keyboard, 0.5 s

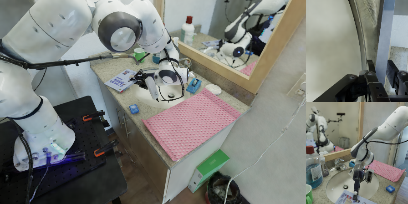R -121 588 787, -88 34 32, -33 -94 10, 23. Camera 597, 0 70 71, 100 0 0

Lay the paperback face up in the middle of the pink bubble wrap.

> a1 x23
